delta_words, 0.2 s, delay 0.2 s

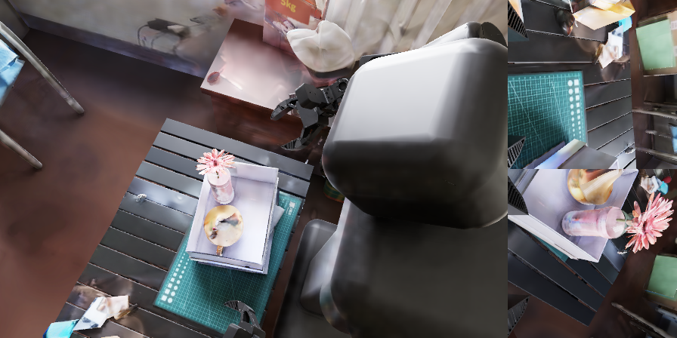R 63 886 484, -72 68 -15, -30 -10 95, 82. L -102 995 13, -71 60 37, 47 1 88, 94. Camera 1102, 0 92 40, 100 0 0

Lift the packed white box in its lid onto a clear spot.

R left 2 down 11 near 45 tipaway 5 ccw 16 tipright 6 close 13
